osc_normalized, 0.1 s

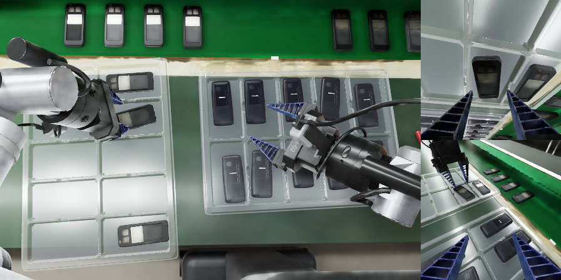R 319 47 126, 48 76 -43, 86 -50 8, 73. L 353 342 46, 9 -28 -95, 96 28 1, 57. Camera 144 196 862, 18 -6 -98, -1 -100 6

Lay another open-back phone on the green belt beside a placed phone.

[0.000, 0.000, 0.000, 0.000, 0.000, 0.000, -0.44, -0.002, -0.001, -0.023, 0.000, 0.000, 0.000, -0.08]
